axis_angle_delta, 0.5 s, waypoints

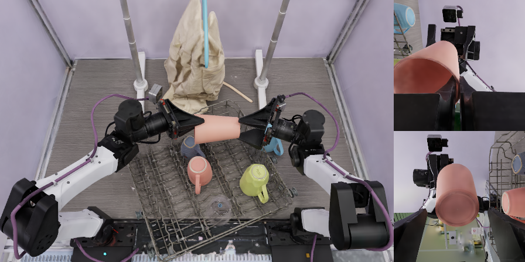R 257 -126 244, 39 92 -1, 0 -1 -100, 88. L 258 2 287, 44 -89 -10, 2 -10 99, 5. Camera -167 -4 977, 49 1 -87, -1 -100 -2

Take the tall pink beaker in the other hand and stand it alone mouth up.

right position: 1.9 -4.9 -1.3; rotation: -0.55 -0.74 0.40 33.9; gripper: 8.9
left position: -3.5 13.4 1.0; rotation: 0.94 0.10 0.33 29.8; gripper: 0.0
